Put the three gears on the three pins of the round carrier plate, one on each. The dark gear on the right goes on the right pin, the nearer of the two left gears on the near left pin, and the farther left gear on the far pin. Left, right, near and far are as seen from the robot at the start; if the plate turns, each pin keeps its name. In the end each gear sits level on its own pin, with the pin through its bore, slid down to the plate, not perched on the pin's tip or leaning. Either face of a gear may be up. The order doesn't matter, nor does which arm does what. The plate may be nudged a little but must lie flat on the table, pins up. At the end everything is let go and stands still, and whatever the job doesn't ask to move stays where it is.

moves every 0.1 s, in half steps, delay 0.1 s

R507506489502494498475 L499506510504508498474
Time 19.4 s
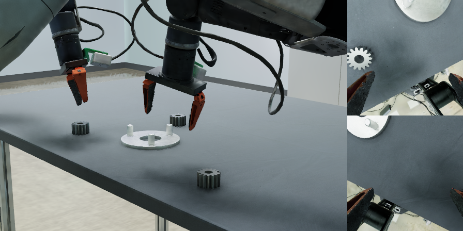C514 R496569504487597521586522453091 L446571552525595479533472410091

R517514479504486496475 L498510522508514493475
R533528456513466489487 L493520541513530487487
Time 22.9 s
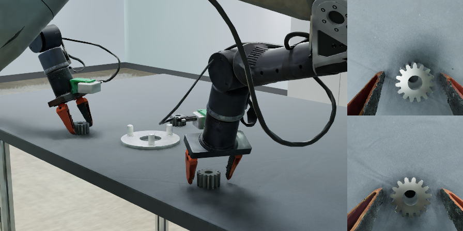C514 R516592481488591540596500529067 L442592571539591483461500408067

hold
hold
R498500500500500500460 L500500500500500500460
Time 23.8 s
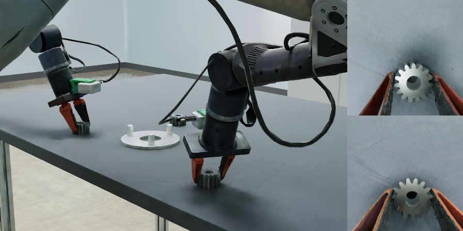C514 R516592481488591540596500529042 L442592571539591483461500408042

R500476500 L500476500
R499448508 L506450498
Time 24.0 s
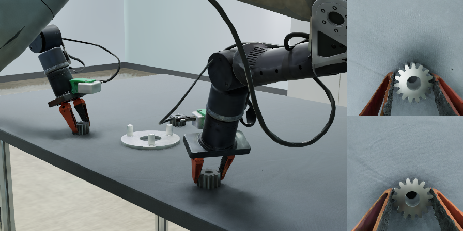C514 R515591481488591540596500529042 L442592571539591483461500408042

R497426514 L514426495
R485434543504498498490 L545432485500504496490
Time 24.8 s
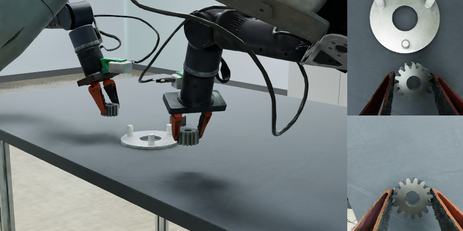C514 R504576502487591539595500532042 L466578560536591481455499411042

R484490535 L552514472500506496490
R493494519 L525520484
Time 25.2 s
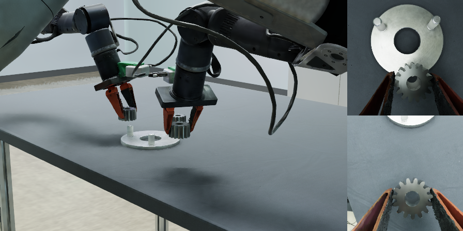C514 R502575506486591539594501533042 L472580558537591481454500411042

R502498502 L502502494
R502498502 L502496496
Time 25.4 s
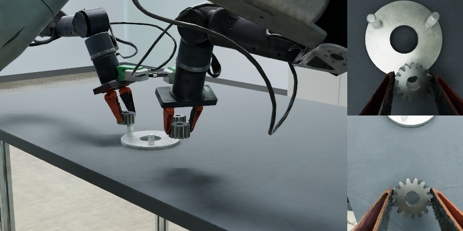C514 R502576506486591539594501533042 L472582557536591480454499411042

R502498502 L502496496
R502498502 L504496498
L504496498
L502496498
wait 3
L504498504
L505500508
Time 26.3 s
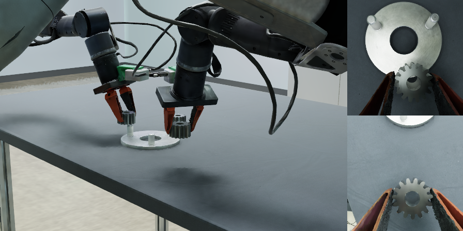C514 R503575506486591539594500533042 L472582557537591480453499412042

L505502512
L505504514
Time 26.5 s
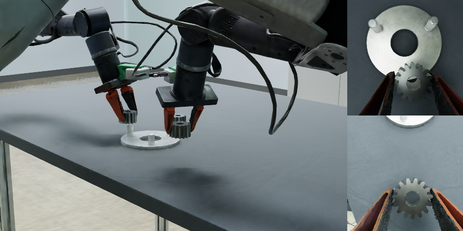C514 R503575506486591539594500533042 L473581557537590479453499412042

L503506512
L501510508
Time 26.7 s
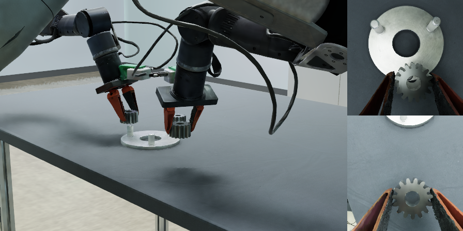C514 R503575506486591539594500533042 L474582558537590479452500412042

L498508504
L496506502
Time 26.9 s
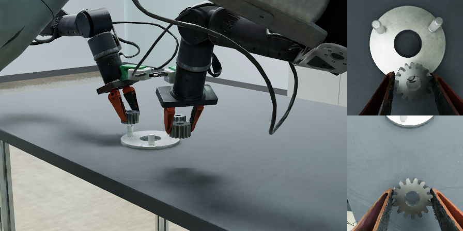C514 R503575506486591539594500533042 L474582558537590479452500412042

L496504502
L496504502
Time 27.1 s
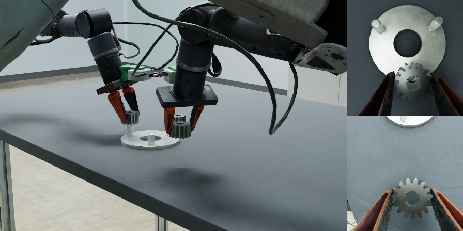C514 R503575506486591539594500533042 L474582558537590479453499412042

L496504502
L496504502
L498504502
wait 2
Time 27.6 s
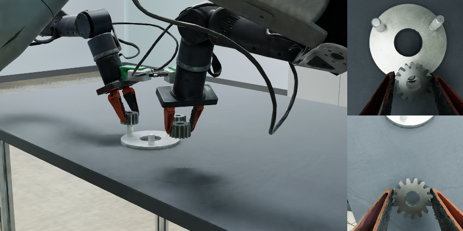C514 R503575506486591539594500533042 L474582558537591480453499412042

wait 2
L498502500
L496504502
L496504502
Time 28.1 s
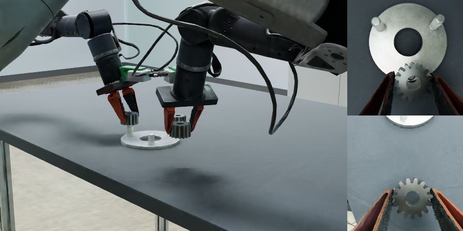C514 R503575506486591539594500533042 L473583558537591479453499412042

hold
hold
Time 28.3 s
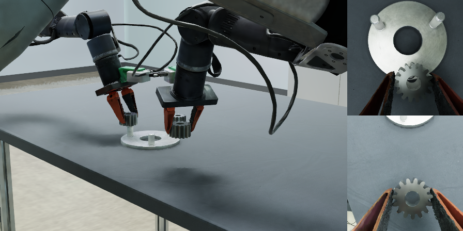C514 R503575506486591539594500533042 L473583558537591479453499412042

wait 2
L500502500
L500506500
L500508500
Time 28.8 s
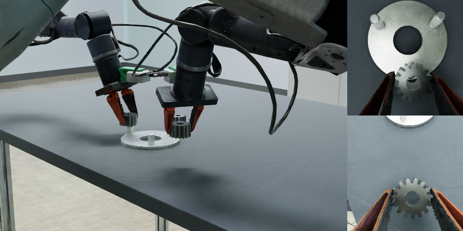C514 R503575506486591539594500533042 L473583558537591479453499412042

L502510500
L502516500
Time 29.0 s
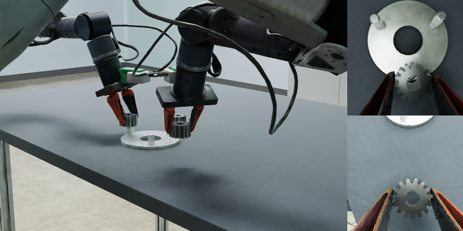C514 R503575506486591539594500533042 L473584558537591479453499412042

L500522500
L496526502
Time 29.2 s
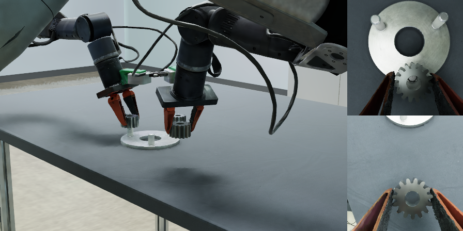C514 R503575506486591539594500533042 L473586559537590479453499412042

L498526502
L498520500
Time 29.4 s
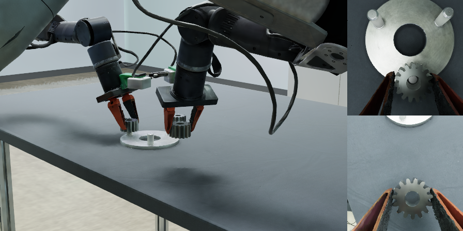C514 R503575506486591539594500533042 L473587559537591480453499412042

L498514500
L498508498
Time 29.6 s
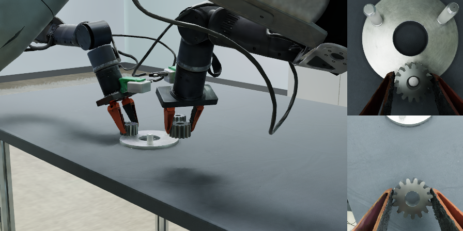C514 R503575506486591539594500533042 L473589559537591480453499412042

hold
hold
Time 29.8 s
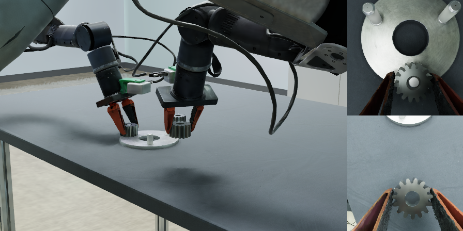C514 R503575506486591539594500533042 L473590559537591480453499412042

hold
L502500500500500500524
L502500500500500500524
L500500500500500500520
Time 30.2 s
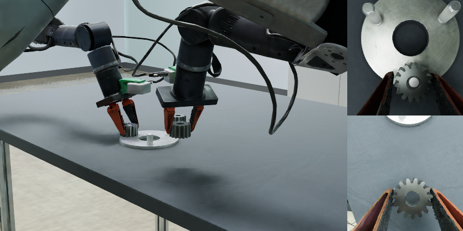C514 R503575506486591539594500533042 L473590559537591480453499412062

hold
hold
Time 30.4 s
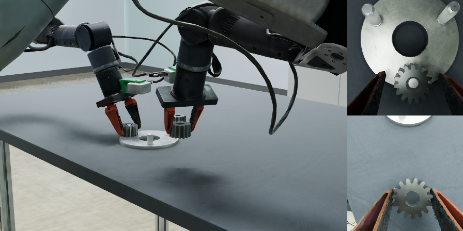C514 R503575506486591539594500533042 L473590559537591480453499412064

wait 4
L500488500
L500476500
R495500510 L506452506500502500500
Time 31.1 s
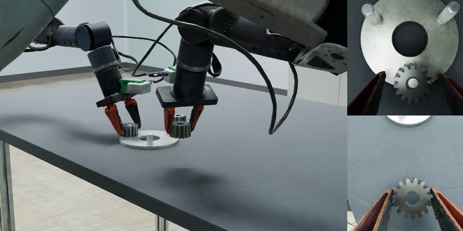C514 R503575506486591539594500533042 L473589559537591479453499412065

R489500521 L515434513502504500500
R473500548 L541446543504510498500
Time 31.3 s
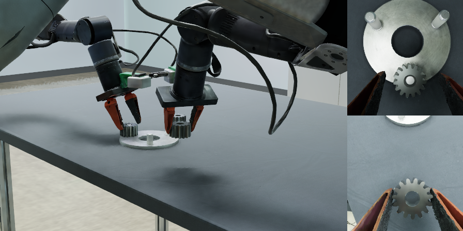C514 R502575507486591539595500533042 L473585558536591478452498412065

R461500569500496500490 L561468564502518498500
R443496594502492500490 L583486588502522498500
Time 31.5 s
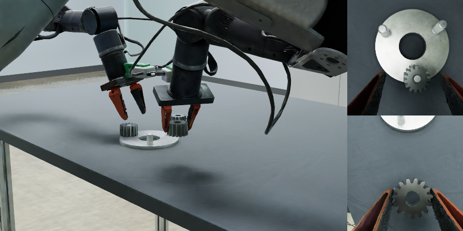C514 R500576513487591538595500532042 L479580564534591476445498417065

R431494607502490502490 L593490598502526498500
R433496603502490502490 L593492592502524498500
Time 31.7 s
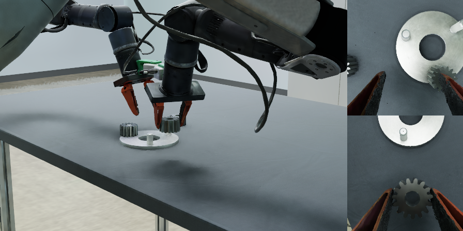C514 R496576520487591538594500533042 L484580571532591473438499422065

R440498592502492502490 L586492580502522498500
R459514565 L566504557500514498500
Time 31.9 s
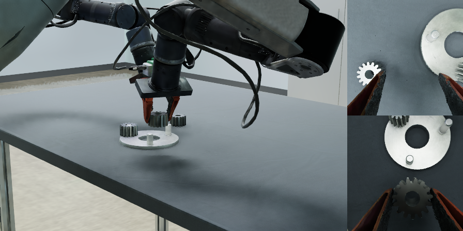C514 R489576532485591539593500536042 L494580582529591470429500430065

R471526542 L553512542500508500500
R483530517 L527518518498506500500
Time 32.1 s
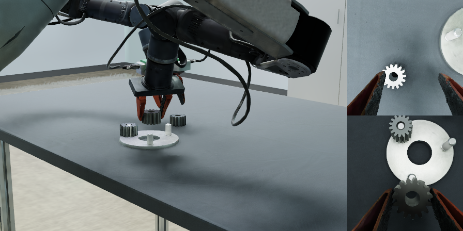C514 R487577536485591539593500537042 L498581586529591470427500432065

R490526505 L512520501
R492514501 L502512494
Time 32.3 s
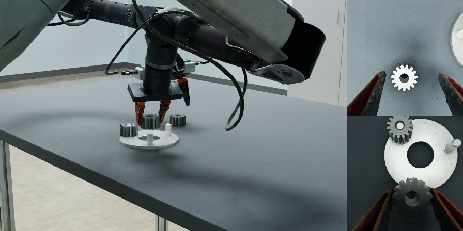C514 R486580537485591539593500537042 L501582589529591469426501433065

R494506502 L498508494
R494502502 L500504494
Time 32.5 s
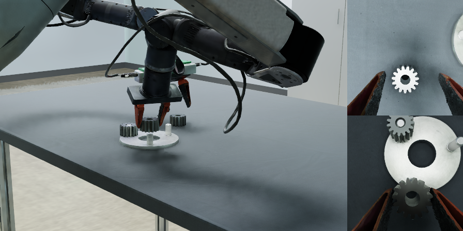C514 R486581537485591538593500537042 L501583588529591469426500433065

R494502502 L500502496
R496502502 L500502496
R496502502
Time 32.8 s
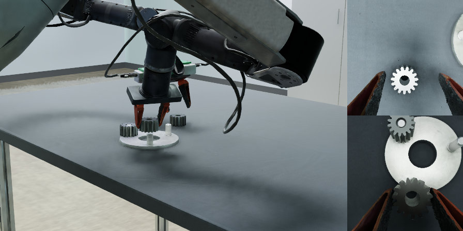C514 R486581537485591539593500537042 L501583588529591469426500433065

hold
hold
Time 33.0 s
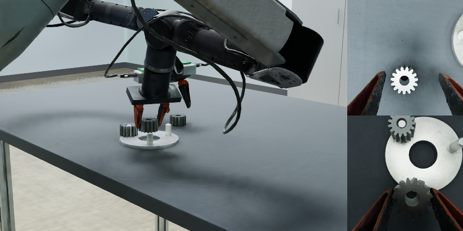C514 R485581537484591539593500537042 L501583588529590469426500433065

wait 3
R502500504 L503504508
R503502510 L505508518
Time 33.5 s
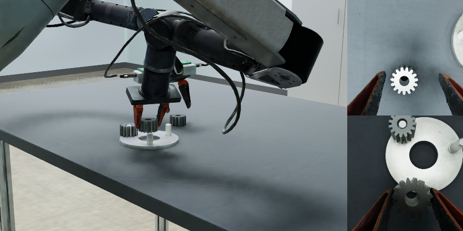C514 R485581537484591539593500537042 L501583588529590469426500433065

R505502512 L503528516
R505500512 L503546510
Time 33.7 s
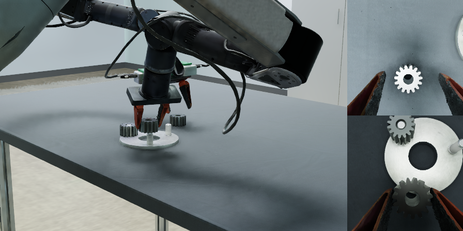C514 R486582538484591539593501537042 L502585591529590469426501433065

R503504508 L498544500
R502506504 L498532496
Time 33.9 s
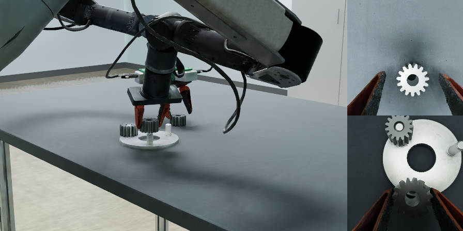C514 R486582539484591539593501537042 L502589591529590468426500433065

R500506500 L500514498
L500504500
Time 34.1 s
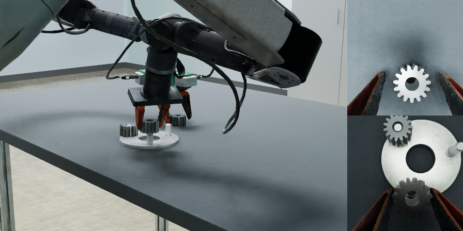C514 R486582539484591539593500537042 L502591591529590468426499433065

hold
hold
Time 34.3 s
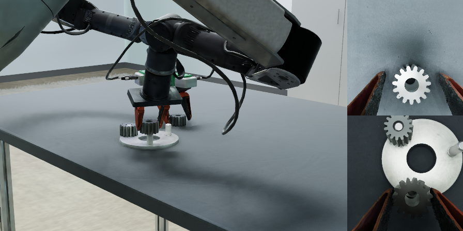C514 R486582539484591539593500537042 L502592590528590468426499433065

hold
R502502500 L500500502502502500460
R502506500 L500500502502502500460
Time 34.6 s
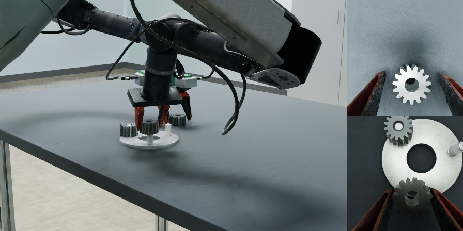C514 R486583539484591539593500537042 L502592590529590468426500433058

R502510500 L500498500500500500460
R500512498 L500500498500500502460
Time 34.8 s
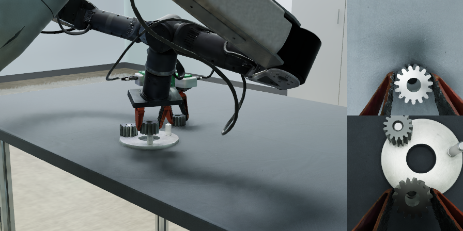C514 R486583539484591539593500537042 L502592591529590468426500433042

R502516498 L500500500500500502460
R502520498 L500500500500500500460
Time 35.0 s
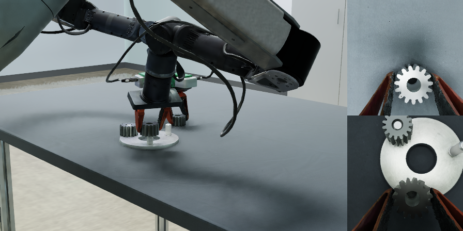C514 R486584540484591539593500537042 L502592591528591468425500433042

R502524498 L500490500
R500526496 L498480500
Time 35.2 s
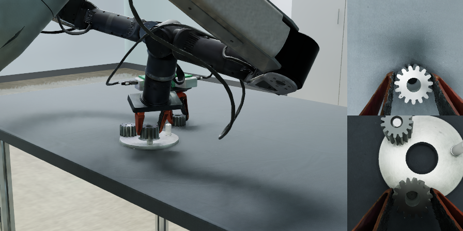C514 R486586540484591539593500538042 L502592591528591468426500433042

R500522496 L500456498
R500516496 L502432502
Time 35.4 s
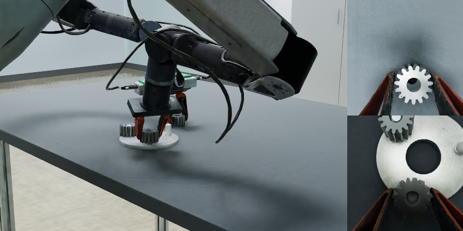C514 R486589540484591539593500537042 L501590589527591468426498433042

R500506498 L508422505
L507428508
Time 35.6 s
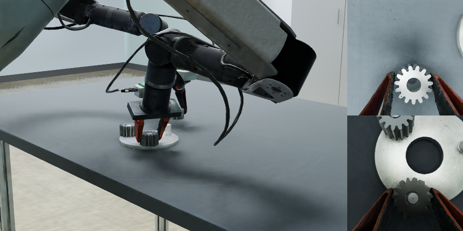C514 R486590540484591539593500537042 L501583589527591468425499433042

L504448506
L504464506
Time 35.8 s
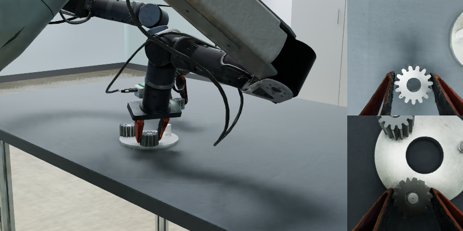C514 R486590540484591539593500537042 L501579590527591468425499433042

L504480504
L502488502
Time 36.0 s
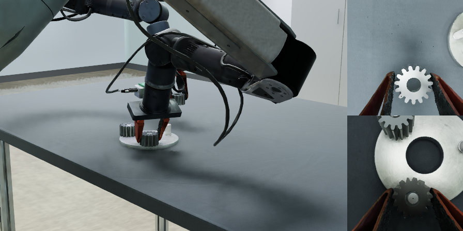C514 R486590540484591539593500537042 L502577590528591468425499433042

L502490500
L502490500
